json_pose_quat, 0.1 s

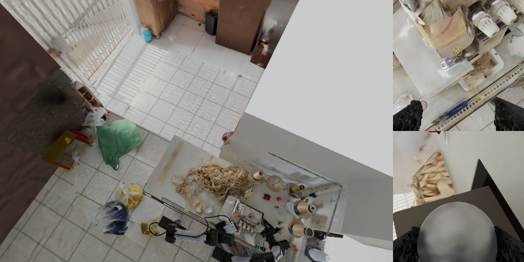R 347 -373 52, 70 64 -31, -39 -2 -92, 60. L 196 -110 239, 45 -30 -84, -57 -82 -1, 59. Camera 200 122 1762, 32 16 -94, 46 -89 0
{"right": {"position": [0.347, -0.373, 0.052], "rotation": [0.563, -0.694, 0.416, -0.168], "gripper": 0.060}, "left": {"position": [0.196, -0.110, 0.239], "rotation": [0.078, 0.915, -0.290, 0.270], "gripper": 0.059}}

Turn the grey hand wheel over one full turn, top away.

{"right": {"position": [0.350, -0.373, 0.051], "rotation": [0.545, -0.696, 0.451, -0.123], "gripper": 0.049}, "left": {"rotation": [0.077, 0.915, -0.290, 0.270], "gripper": 0.060}}
